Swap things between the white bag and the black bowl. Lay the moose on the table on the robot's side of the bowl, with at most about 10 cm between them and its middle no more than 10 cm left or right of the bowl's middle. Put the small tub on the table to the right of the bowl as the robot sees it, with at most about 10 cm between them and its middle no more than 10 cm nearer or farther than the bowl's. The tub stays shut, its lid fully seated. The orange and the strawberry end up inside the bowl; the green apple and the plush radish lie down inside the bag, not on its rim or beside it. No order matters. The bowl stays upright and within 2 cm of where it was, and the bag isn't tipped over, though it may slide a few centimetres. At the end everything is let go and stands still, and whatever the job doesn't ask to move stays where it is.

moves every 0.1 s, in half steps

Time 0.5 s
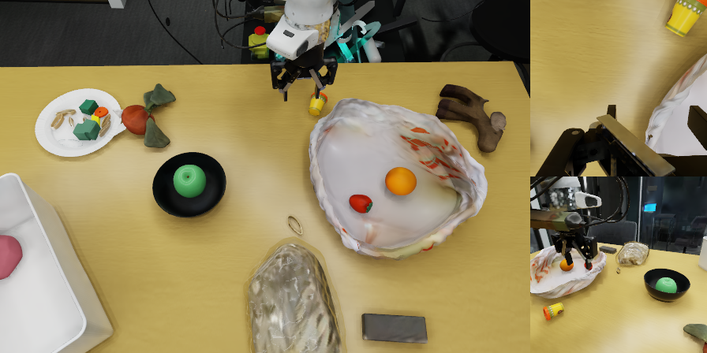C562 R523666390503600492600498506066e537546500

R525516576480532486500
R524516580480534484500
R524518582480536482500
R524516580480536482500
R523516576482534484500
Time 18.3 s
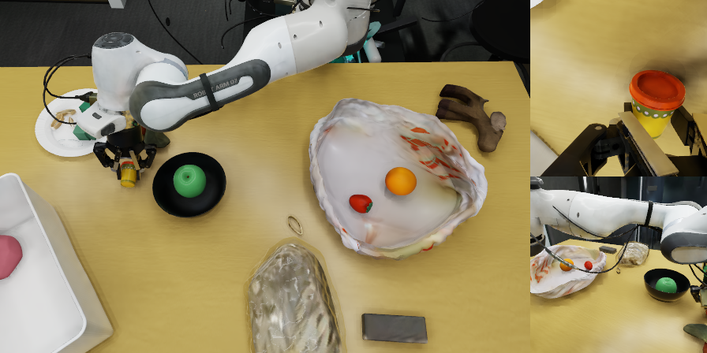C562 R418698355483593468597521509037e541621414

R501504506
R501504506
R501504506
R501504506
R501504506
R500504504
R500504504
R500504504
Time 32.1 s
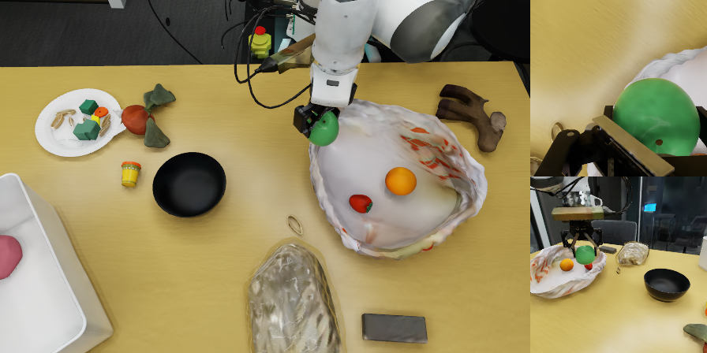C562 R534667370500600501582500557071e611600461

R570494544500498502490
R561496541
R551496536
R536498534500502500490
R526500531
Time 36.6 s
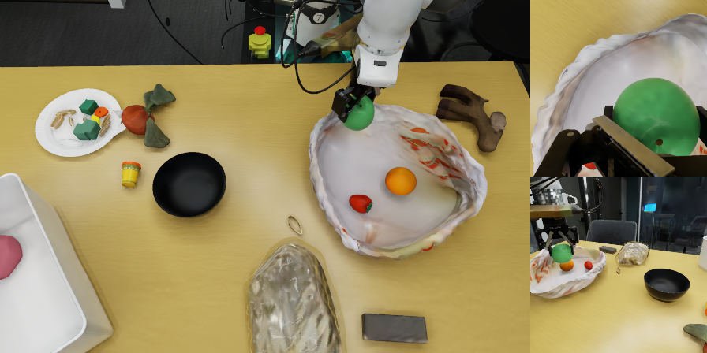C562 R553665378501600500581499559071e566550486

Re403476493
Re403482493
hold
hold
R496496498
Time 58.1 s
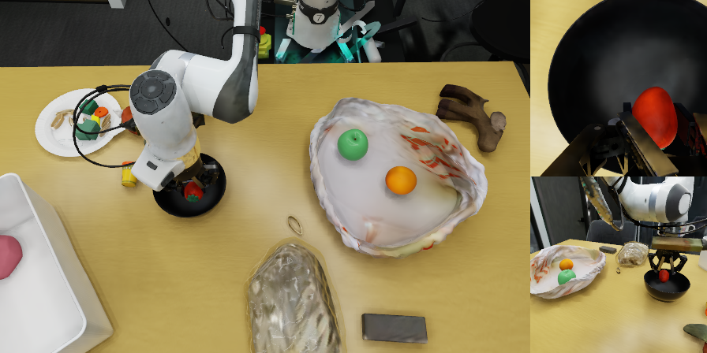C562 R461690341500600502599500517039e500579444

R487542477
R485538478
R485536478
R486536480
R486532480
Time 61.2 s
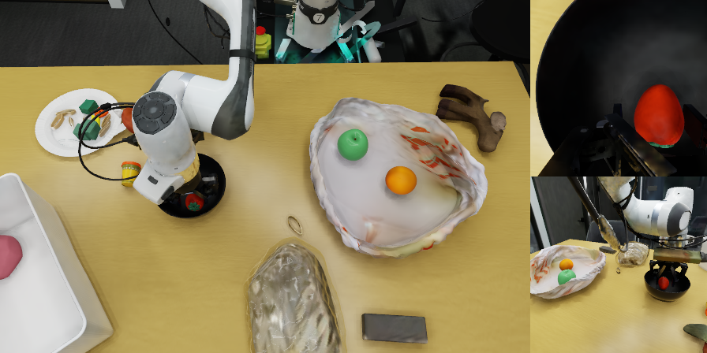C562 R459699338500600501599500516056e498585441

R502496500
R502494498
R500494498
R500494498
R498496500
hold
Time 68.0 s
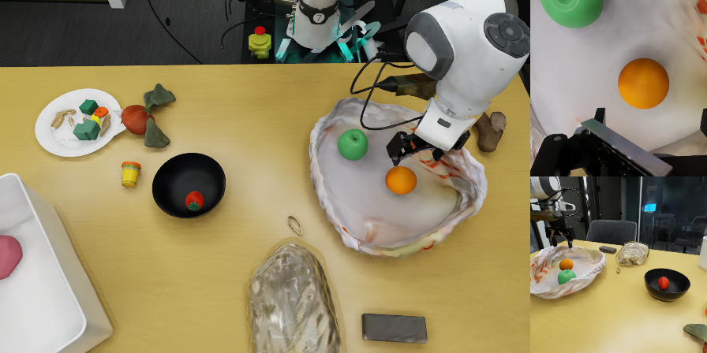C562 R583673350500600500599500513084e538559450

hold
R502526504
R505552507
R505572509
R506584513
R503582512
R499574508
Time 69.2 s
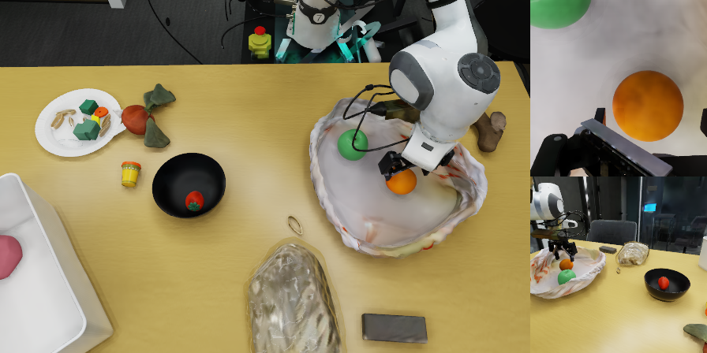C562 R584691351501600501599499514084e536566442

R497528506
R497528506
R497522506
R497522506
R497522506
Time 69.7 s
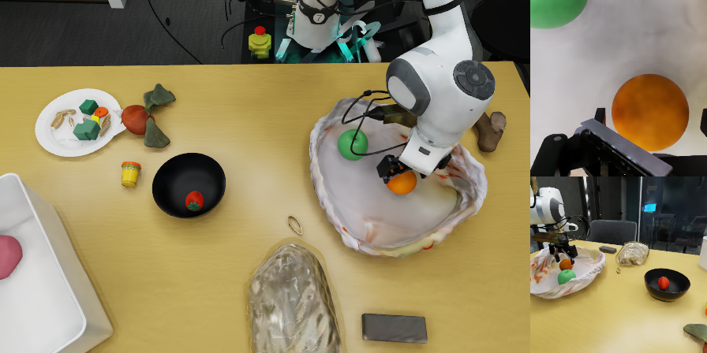C562 R585695351501600501599499514084e536567440

R497518506
R497518506
R497516506
R495512507
R495510507
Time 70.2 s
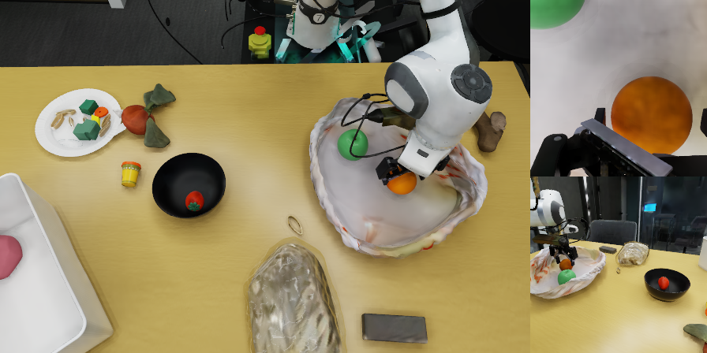C562 R585697351501600501599499514084e536568439

R495508507
R495506507
R497506506
R497504506
R497502506
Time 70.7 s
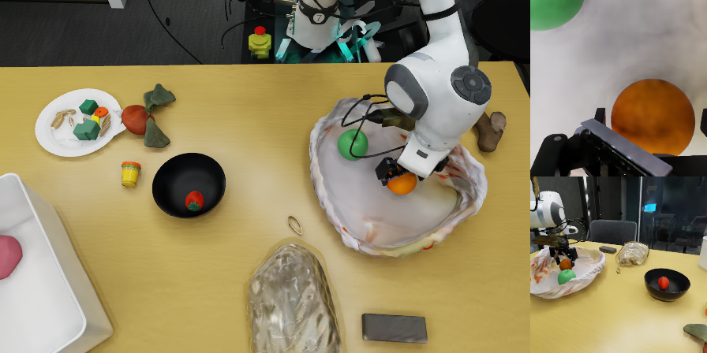C562 R585698351500600501599499514084e537568439

R496498504
R494494503
R494492503
R496492502
R496494502
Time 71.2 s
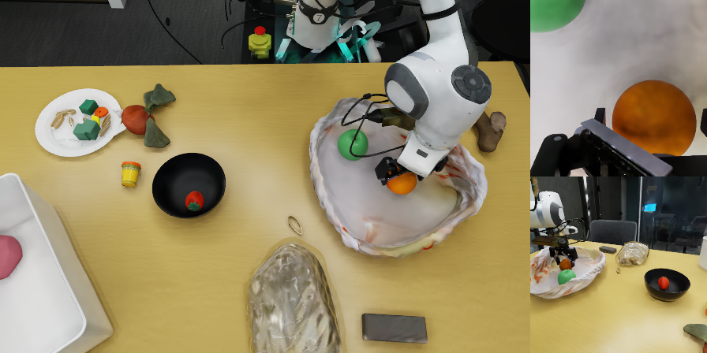C562 R584698351500600500599500514084e538568439

R498496502
hold
hold
hold
hold
R500502500500500498460
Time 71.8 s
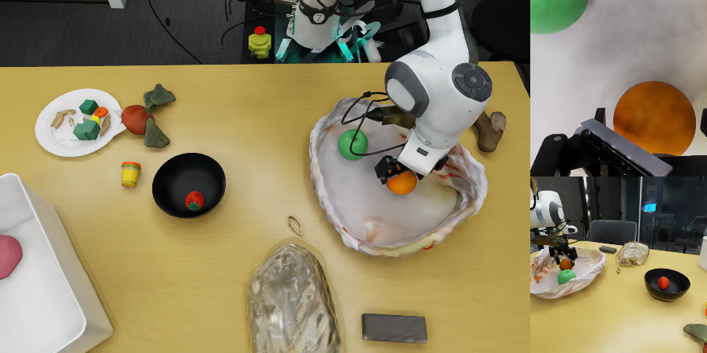C562 R584697352499600500599501514083e538568440

R500502500500500498460
R500502500500500498460
R502500500500500500460
R502502500502500498460
R502502500502500498460
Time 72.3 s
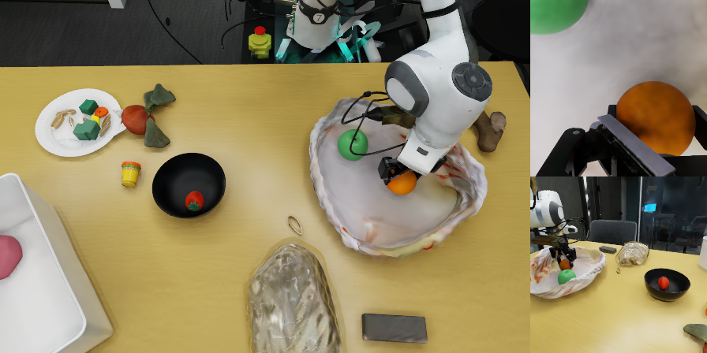C562 R584697352499600500599501514065e538567440

R502502500502500498460
R502502500502500498460
hold
hold
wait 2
R498456500
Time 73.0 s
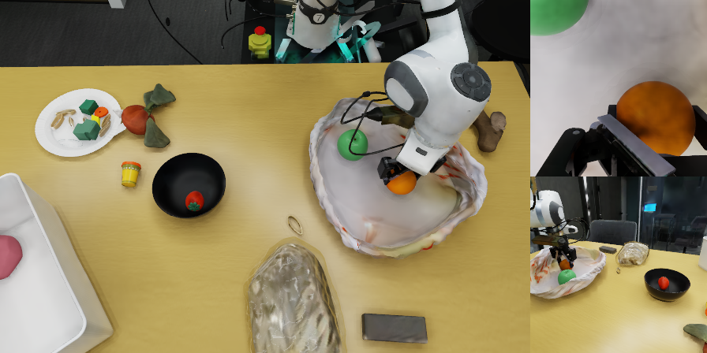C562 R584697352500600500599500513065e537567441

R494410501
R466380500
R438360501
R414380506499498506490
R405406511499498506490
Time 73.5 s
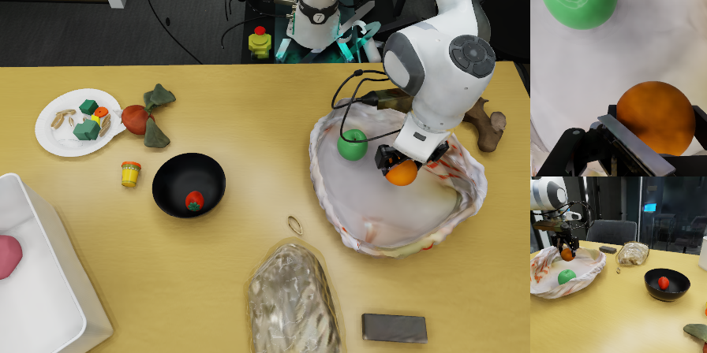C562 R576680350502600500599498513065e536561448

R413438516501498506490
R414460520
R414470520
R420474518
R414478518
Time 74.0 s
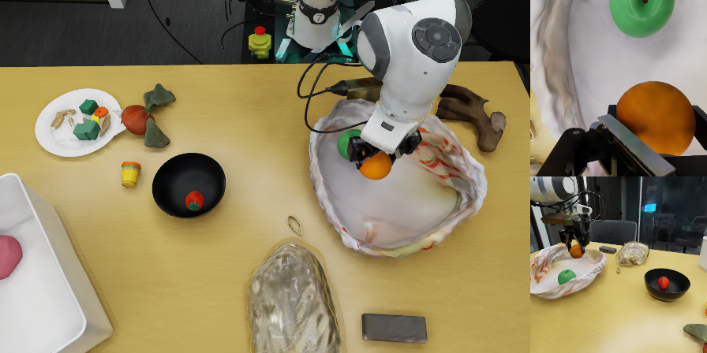C562 R560675350502600500599498513065e533557454

R409478517
R413480516
R409482515
R407484515
R415486514
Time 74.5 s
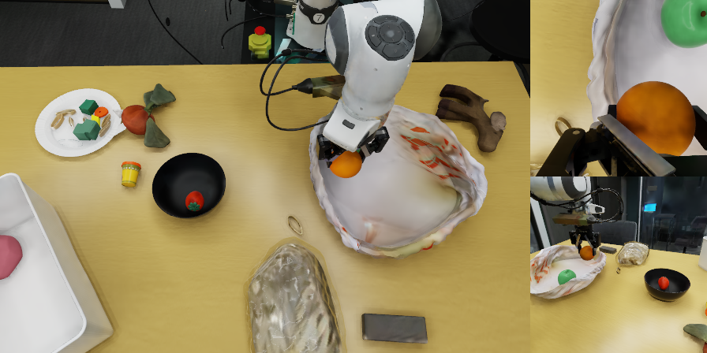C562 R544674351502600501599498513065e530556457

R413486512
R411486511
R417486510
R413486510
R410486509
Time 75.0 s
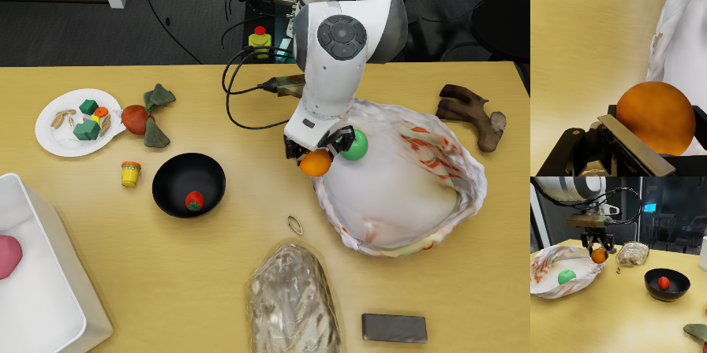C562 R527675352501600501599499513065e527556459

R418484506
R414484504
R411484500
R419482497
R415484494
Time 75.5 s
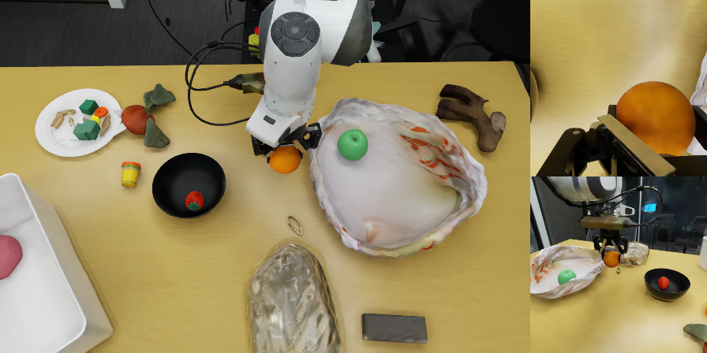C562 R511675354500600501599499513065e524556460

R412486492
R418488492
R414492490
R412494490
R418496488
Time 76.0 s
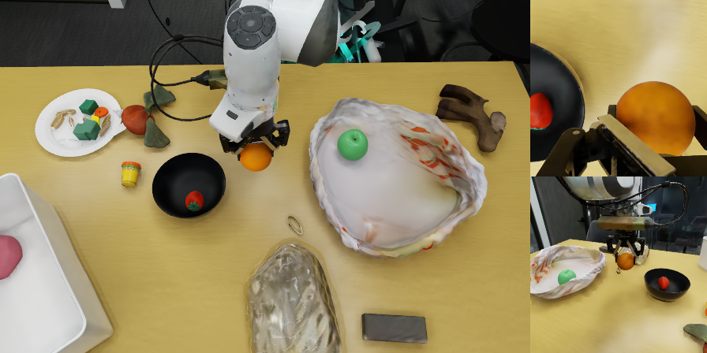C562 R495674355500600500599500513065e520557460

R414498488
R410500488
R416500488
R412504488
R408508489
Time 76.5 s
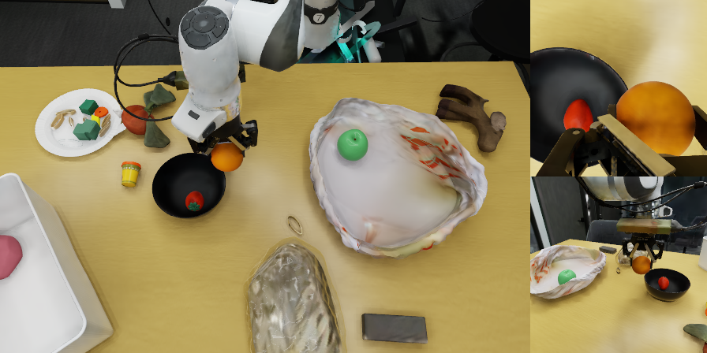C562 R479675355500600499599500513065e514559459

R414508488
R410516488
R408522489
R416522490
R422540489
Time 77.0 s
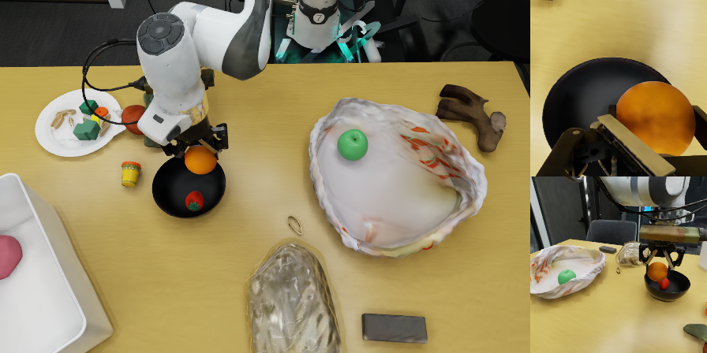C562 R464678355502600499599499513065e508564456

R432550490
R448546488504496504490
R464548486
R476544483
R482540484501498506490
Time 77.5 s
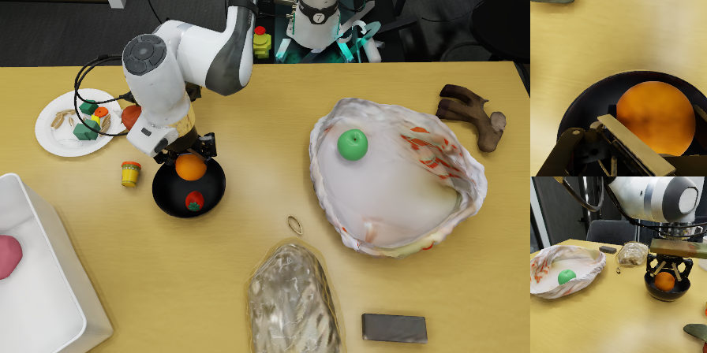C562 R459687356503600501599497513065e503569453

R484530484499498506490
R484524486499498506490
R484520486501498508490
R484518488501498508490
R484518488501498508490
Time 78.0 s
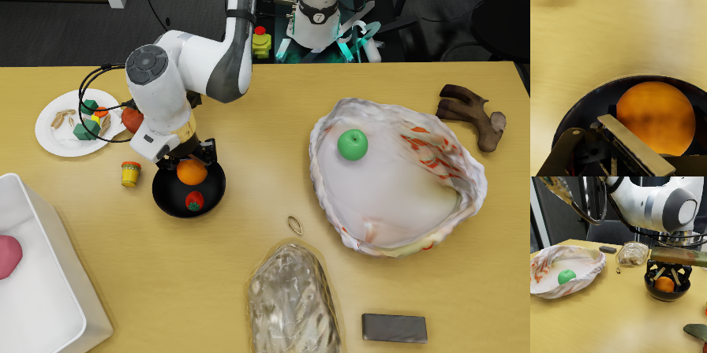C562 R458692356503600500599497513065e501571452

R486516488501498508490
R486516488501500508490
R486518488501500508490
R486512488501500508490
R488508487501500508490
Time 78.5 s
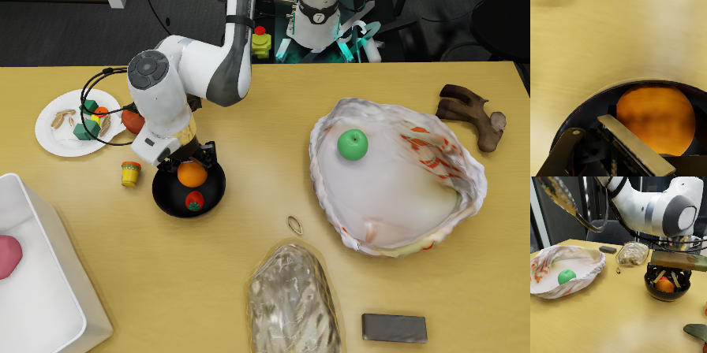C562 R458695356503600500599497514065e500572451

R488504487501500508490
R488502487501500508490
R488502487501500508490
R488502487501500508490
R491502489501500506490
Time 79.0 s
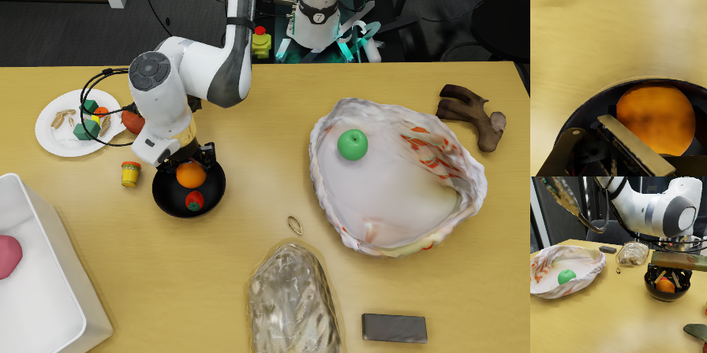C562 R457695355501600500599499514065e500573451

R495500491
R497500494
R498500498
hold
hold
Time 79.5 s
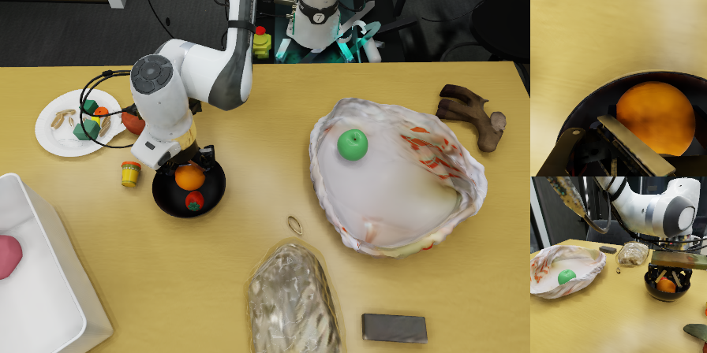C562 R456695354500600500599500514065e500573450

hold
hold
hold
R500500500500500500517
R500498500500500500517
R500500500500500500517
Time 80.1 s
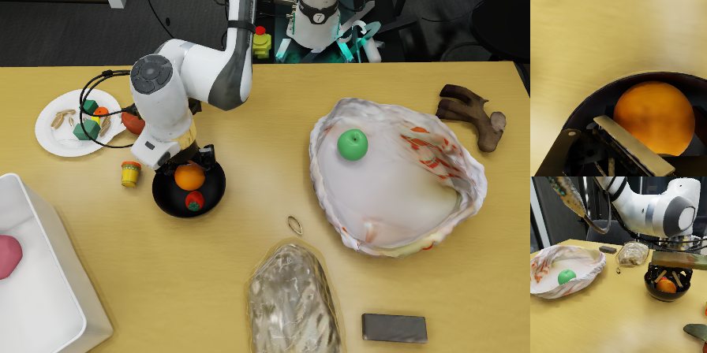C562 R456695354500600500599500514073e500573450

R500500500500500500512
hold
hold
hold
hold
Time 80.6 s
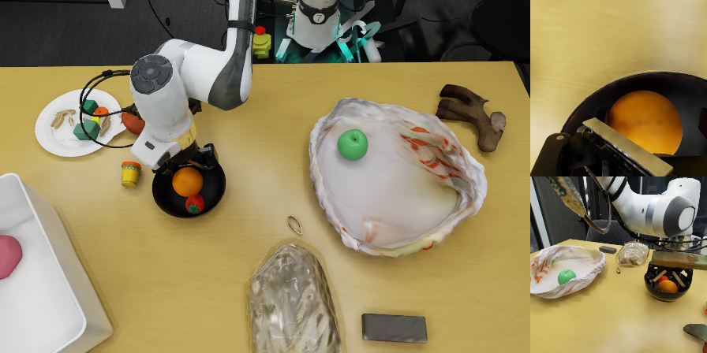C562 R456695354500600500599500514082e501573450

R500500500
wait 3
R495454507
R489410513
R476396533502514500500
R468396554502528498500
R467418564502542496500
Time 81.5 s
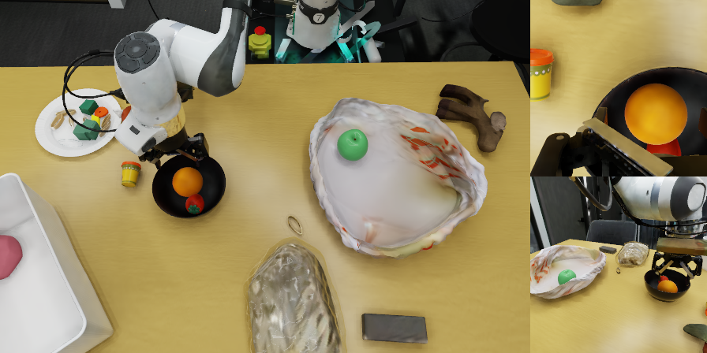C562 R451683356497600500600503506082e502570453

R470442570501550494500
R476464571501554494500
R480474571501556494500
R484478566501558494500
R486476566501558494500
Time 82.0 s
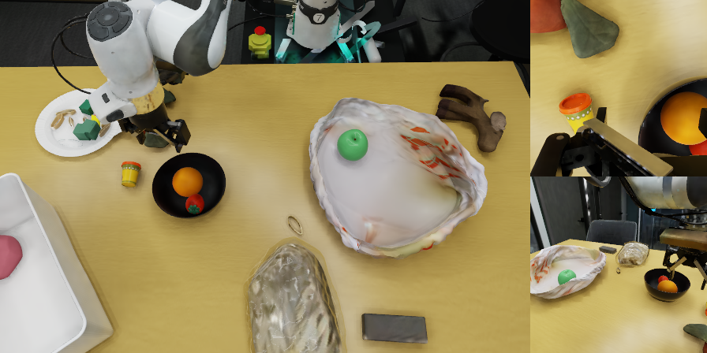C562 R442678364498600500596502473082e503566457

R487476564499558494500
R487476564499556494500
R487478562499556494500
R487480562499556494500
R489480560499558494500
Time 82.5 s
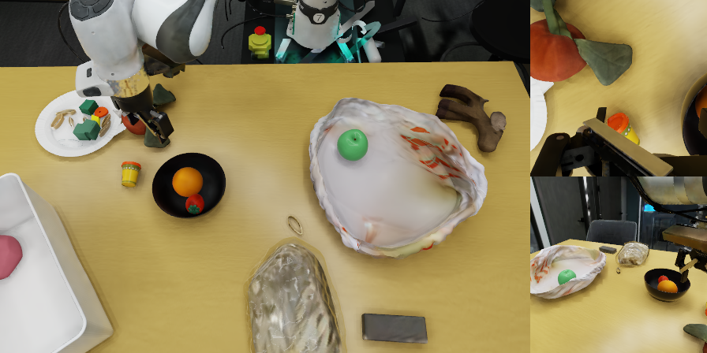C562 R434675372497600500581502441082e504564460

R489482560499558494500
R489482560499558494500
R489482560499558494500
R489482562499558494500
R489482562499556494500
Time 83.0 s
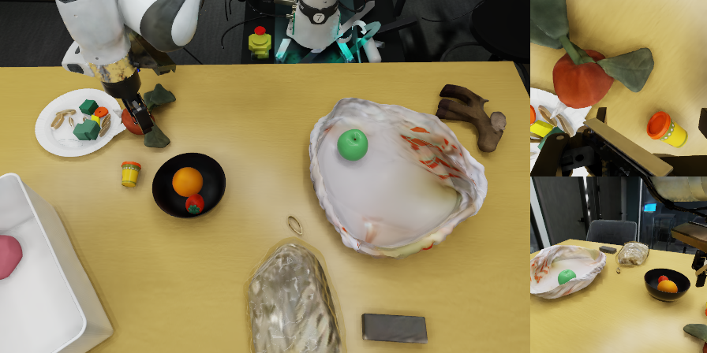C562 R427674380497600500555502417082e504563462

R487482562499556492500
R487482562499558492500
R485482562499556492500
R487482558497552494500
R494484549497542494500
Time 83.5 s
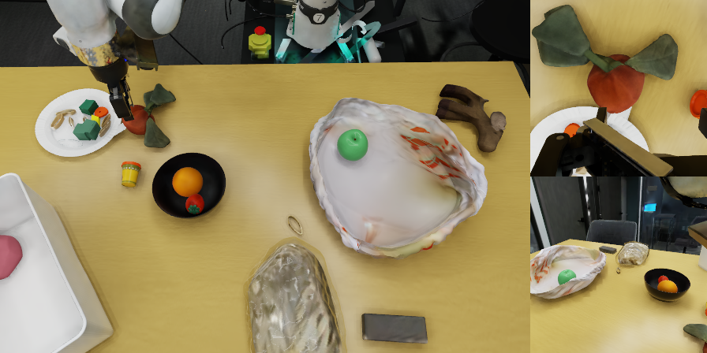C562 R420672389497600501525502403082e503562464

R501486542497534492500
R506486536497526492500
R508488533497522492500
R510488531499520492500
R511488529499518492500
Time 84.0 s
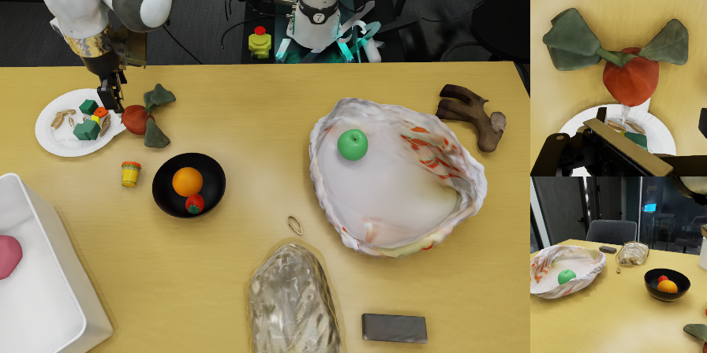C562 R416671394497600501510501400082e503562465

R515488524499514492500
R513488523497512492500
R511488523497512492500
R513488521497510492500
R516488518497508494500
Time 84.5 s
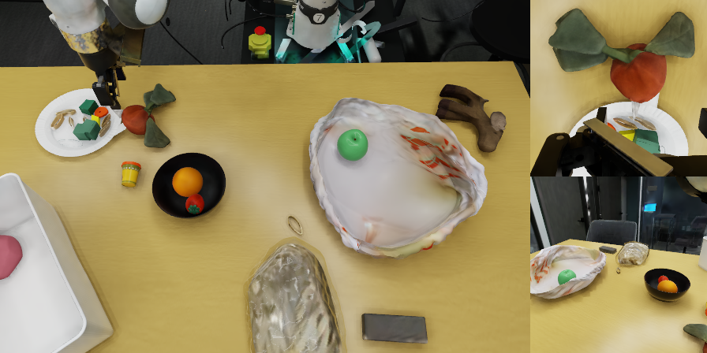C562 R414671396497600501503501400082e503562466

R520488512497504494500
R521488510497504492500
R521490510497502492500
R521490510497502492500
R519492510
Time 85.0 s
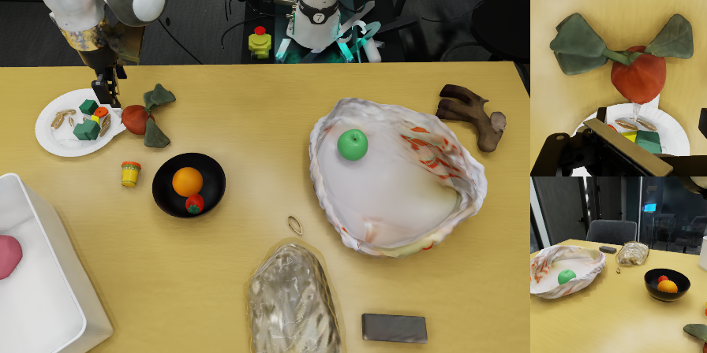C562 R415670397499600501501501400082e503561466

R515494510
R511498507
R506500503
hold
hold
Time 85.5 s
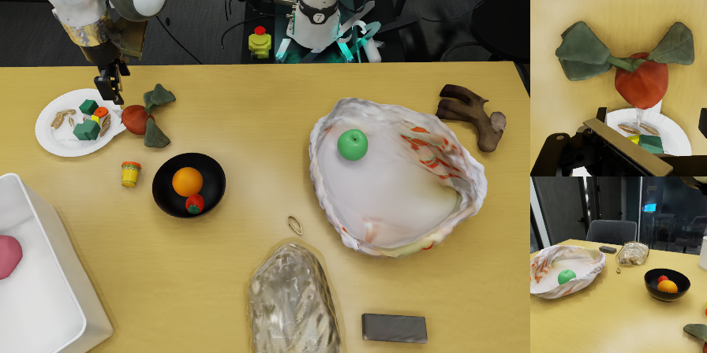C562 R417669398500600500502500400082e504560467

hold
R498502496
R498502496
R498502498
R496502498
R496502498
R496502498
R498502498
R498502496
R497530494500496502500
R499558492500494502500
R499580492500492502500
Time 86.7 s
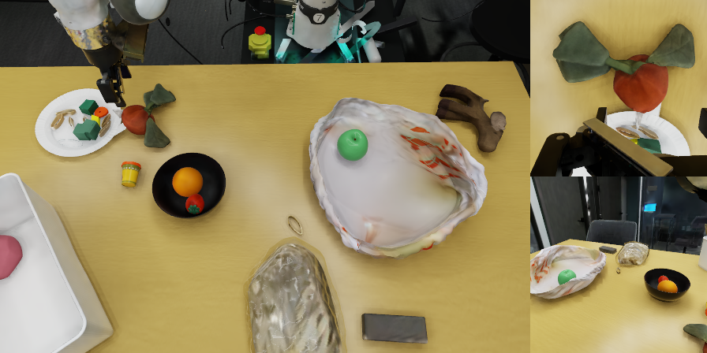C562 R418672397501600500503500400082e504561467

R497594492500490502500
R493590495502492502500
R491582495
R492556497
R492546497
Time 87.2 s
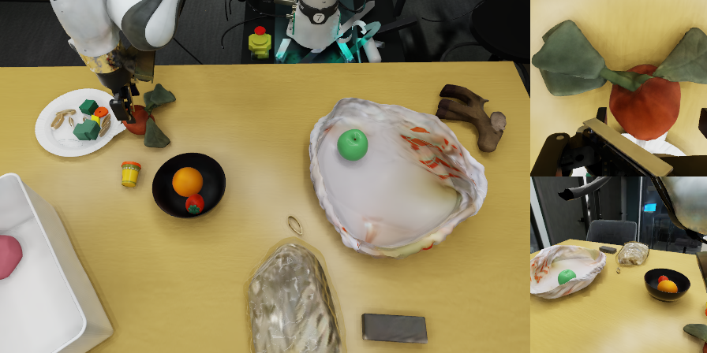C562 R418687397502600500506500400082e499565464

R492540499
R492532499
R492532499
R492532499
R492530501
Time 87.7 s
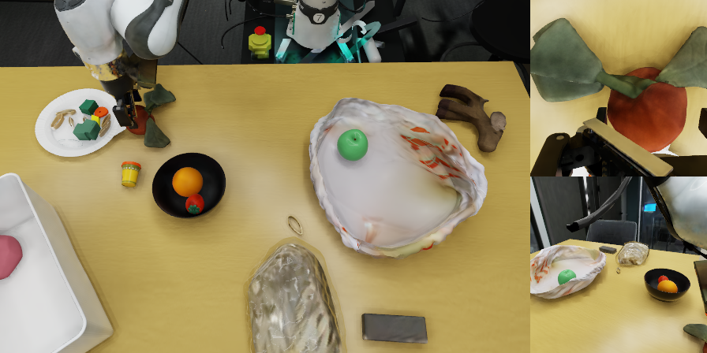C562 R418692396502600499506499400082e497567462

R492524501
R492524501
R492522501
R492522501
R492520501
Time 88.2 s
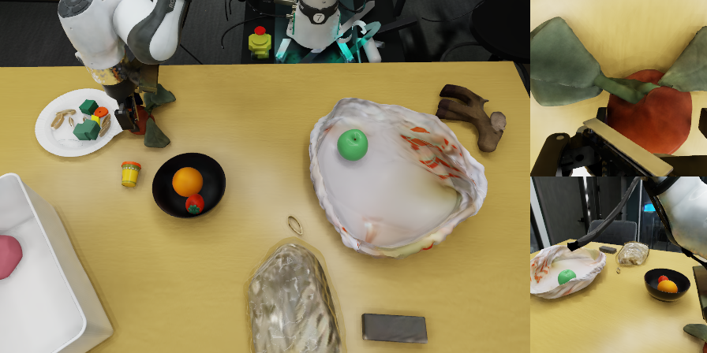C562 R418695396502600499506499400082e496568462

R492520501
R492516503
R492512503
R492510503
R492508503
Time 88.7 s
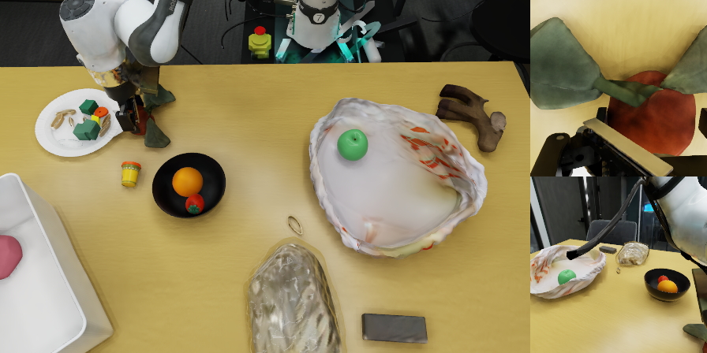C562 R418696396502600499506499400082e496569461

R492508503
R494506503
R496506500
hold
hold
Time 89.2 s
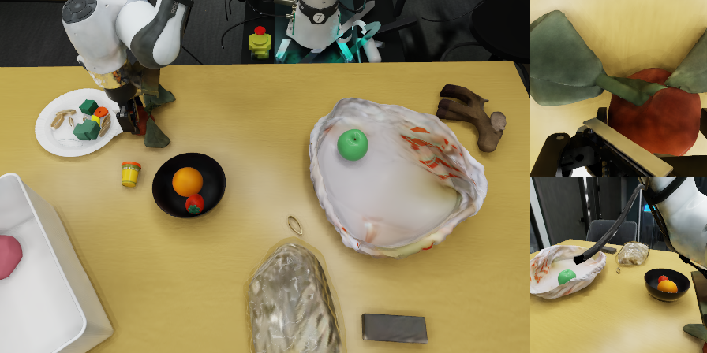C562 R417698397500600500508500400082e495569461

hold
hold
hold
hold
hold
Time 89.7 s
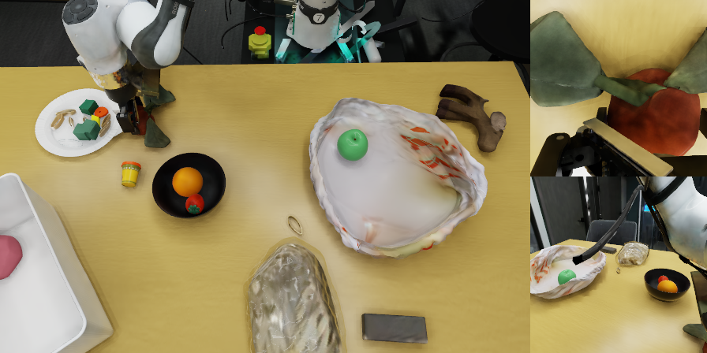C562 R417698397500600501507501400082e495570461

hold
hold
hold
R498498500500500500460
R500498500500500500460
R500498500500500500460
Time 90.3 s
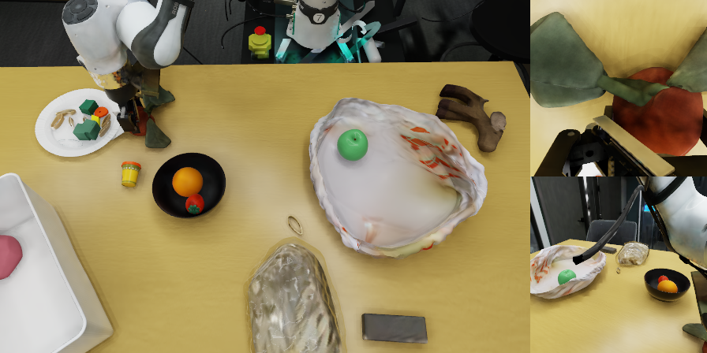C562 R417698397500600501507501400068e495570460

R500498500500500500460
R500498500500500500460
R500498500500500500460
R500498500500500500460
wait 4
R516496502
R533492506
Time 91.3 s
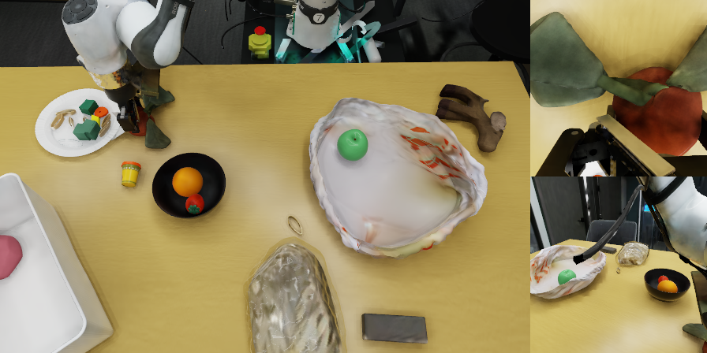C562 R417697396500600501507501400066e496569461

R560492511
R582492516
R601472520
R609452523
R609416519498498500490
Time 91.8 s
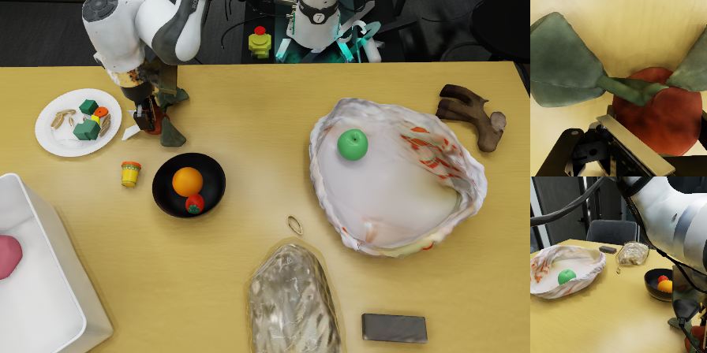C562 R429695397500600501507501400066e503563463

R607386516
R610378509498496500490
R618384508500494498490
R621412504500494498490
R621436500
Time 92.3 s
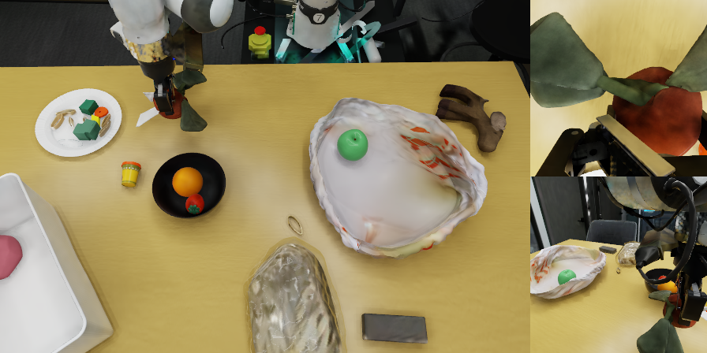C562 R446675395498600500511500401066e517553472

R607460499500496496490
R604472498
R604478494502496496490
R598482492
R604484490499498494490
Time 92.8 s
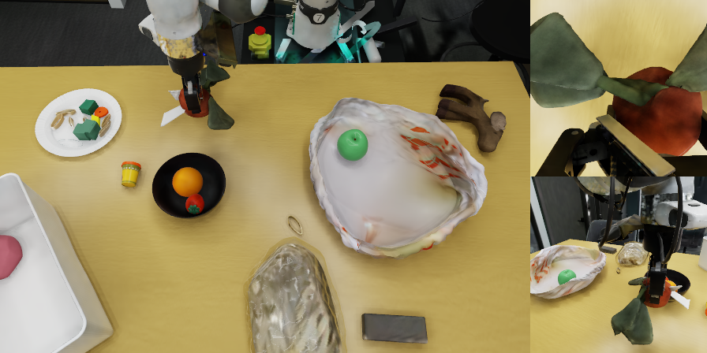C562 R462671391498600501514501401066e526549476

R605488488500498496490
R600490490500498496490
R602492490500496496490
R603492488500496496490
R595492489
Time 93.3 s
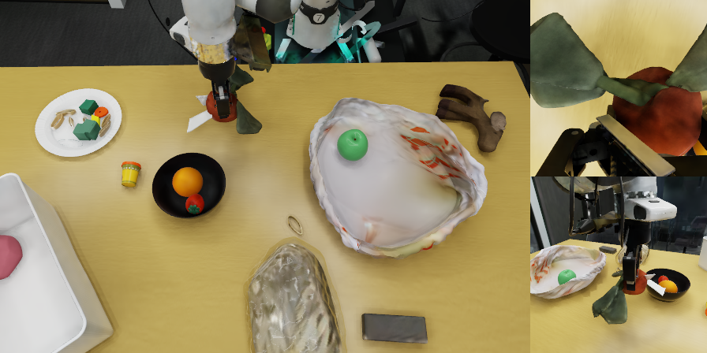C562 R479670387498600501517501402066e531548478

R599492486500496496490
R601492486
R595494489500496496490
R597494489
R599494488500496496490
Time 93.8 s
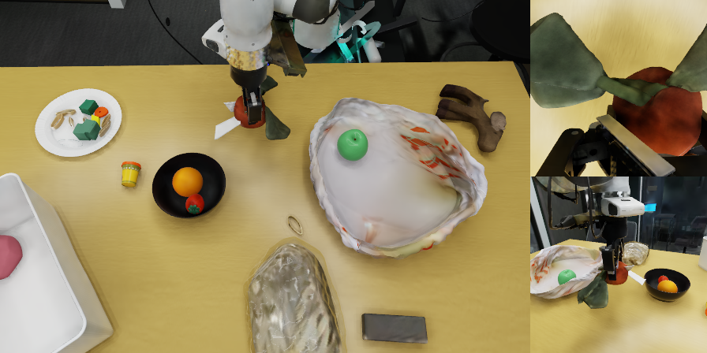C562 R495669382498600501521501402066e535547479

R593494489
R595494487500496496490
R597494487
R591494487500498496490
R595494487500496496490
